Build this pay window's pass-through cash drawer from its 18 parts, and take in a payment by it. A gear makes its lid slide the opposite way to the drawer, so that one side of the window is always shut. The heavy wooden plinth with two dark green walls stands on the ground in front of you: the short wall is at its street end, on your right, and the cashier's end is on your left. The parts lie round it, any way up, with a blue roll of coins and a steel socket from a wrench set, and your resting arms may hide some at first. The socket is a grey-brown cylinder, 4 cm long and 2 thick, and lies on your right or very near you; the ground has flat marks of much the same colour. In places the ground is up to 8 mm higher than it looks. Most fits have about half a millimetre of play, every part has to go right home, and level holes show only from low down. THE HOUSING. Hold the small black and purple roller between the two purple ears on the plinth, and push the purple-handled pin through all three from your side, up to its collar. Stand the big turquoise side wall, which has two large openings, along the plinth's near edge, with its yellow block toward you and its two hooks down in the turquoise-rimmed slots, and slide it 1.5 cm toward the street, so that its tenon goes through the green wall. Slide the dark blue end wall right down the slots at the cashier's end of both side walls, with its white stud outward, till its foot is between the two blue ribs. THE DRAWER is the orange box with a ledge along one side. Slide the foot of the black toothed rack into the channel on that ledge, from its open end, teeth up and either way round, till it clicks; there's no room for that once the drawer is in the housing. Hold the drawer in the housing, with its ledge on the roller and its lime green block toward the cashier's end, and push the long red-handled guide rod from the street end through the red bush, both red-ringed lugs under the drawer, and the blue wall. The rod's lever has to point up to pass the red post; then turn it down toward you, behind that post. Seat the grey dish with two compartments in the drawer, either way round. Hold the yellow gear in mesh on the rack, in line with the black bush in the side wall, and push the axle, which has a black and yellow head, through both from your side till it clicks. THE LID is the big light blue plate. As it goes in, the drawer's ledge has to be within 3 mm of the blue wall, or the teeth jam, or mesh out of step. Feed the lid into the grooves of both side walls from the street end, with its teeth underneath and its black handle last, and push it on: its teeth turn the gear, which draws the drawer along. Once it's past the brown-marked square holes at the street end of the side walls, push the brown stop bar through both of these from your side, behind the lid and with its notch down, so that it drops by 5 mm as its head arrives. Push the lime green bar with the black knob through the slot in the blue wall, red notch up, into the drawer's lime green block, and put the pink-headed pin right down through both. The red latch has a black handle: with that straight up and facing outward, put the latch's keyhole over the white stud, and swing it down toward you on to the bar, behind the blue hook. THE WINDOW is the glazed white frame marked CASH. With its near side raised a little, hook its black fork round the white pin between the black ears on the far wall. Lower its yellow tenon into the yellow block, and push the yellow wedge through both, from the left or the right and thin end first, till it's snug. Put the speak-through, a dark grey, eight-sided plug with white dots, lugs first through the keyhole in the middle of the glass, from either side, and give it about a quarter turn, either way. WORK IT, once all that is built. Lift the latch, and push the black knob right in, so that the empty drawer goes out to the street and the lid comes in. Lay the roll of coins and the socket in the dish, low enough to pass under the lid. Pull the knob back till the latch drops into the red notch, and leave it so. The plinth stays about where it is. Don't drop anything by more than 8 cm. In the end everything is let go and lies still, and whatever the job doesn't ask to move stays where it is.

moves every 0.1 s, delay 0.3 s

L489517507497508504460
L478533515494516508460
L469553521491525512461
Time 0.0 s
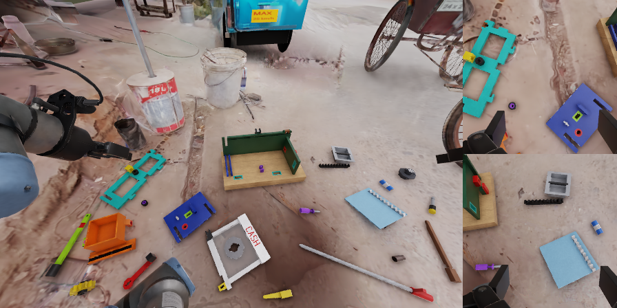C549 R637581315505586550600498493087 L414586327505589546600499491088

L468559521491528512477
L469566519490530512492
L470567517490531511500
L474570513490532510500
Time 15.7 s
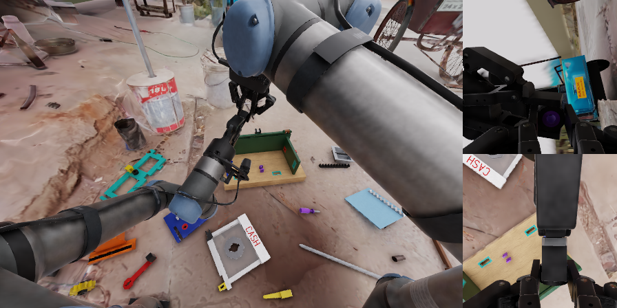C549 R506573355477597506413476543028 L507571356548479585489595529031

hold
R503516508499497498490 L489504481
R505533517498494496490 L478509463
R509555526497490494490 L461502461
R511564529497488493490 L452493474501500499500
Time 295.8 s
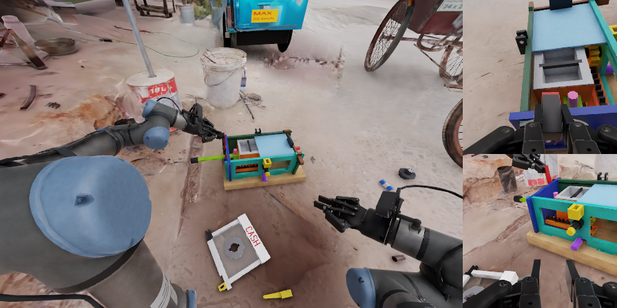C549 R565623309434538564574517566027 L483627394578560519512516402019

hold
hold
hold
L501501493508500501490
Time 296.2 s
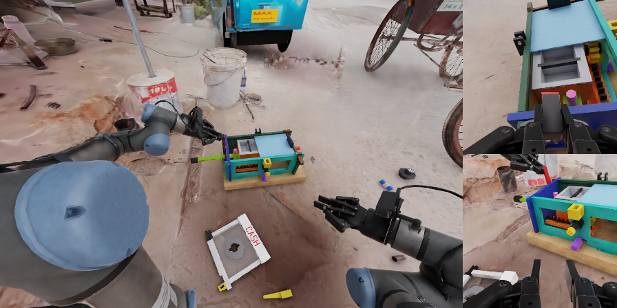C549 R565623309434538564574517566027 L483627392577559522512522403019

L501503487515500501490
L501505482520500502490
L501506483520500502490
L502508483520500503490
L502508484520500502490
L502510485520500502490
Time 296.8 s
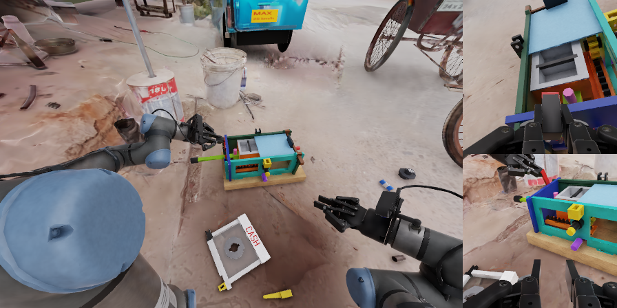C549 R565623309434538564574517566027 L483629387576555535511542410019

L501510485520500502490
L501512486520500502490
L501512487520500502490
L501514489520500502490
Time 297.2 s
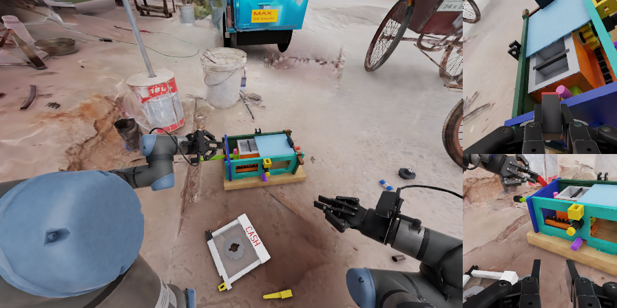C549 R565623309434538564574517566027 L484632382575548547509562422019

L501514489520500502490
L501515490520500502490
L501516491520500502490
L501517492521500502490
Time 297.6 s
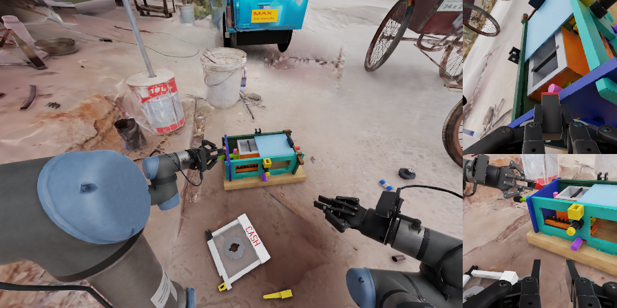C549 R565623309434538564574517566027 L485637377573536558507580441019

L500517493520500502490
L500517495520500502490
L500517496520501502490
L500512498513501501490
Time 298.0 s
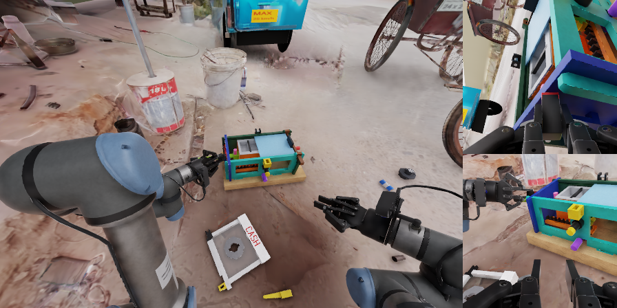C549 R565623309434538564574517566027 L485643374572522565504593464019

L500505500505500500490
hold
hold
hold
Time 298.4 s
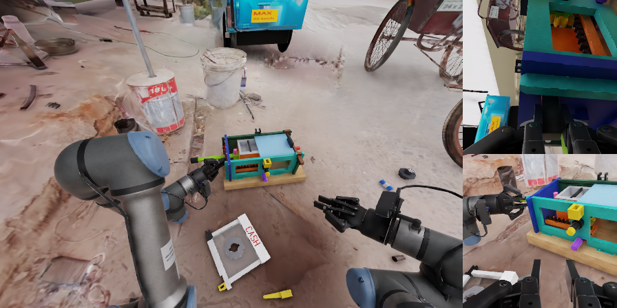C549 R565623309434538564574517566027 L485648372573509568502599485019

hold
L499500501500500500514
L499500501500500500513
L499500500500500500513
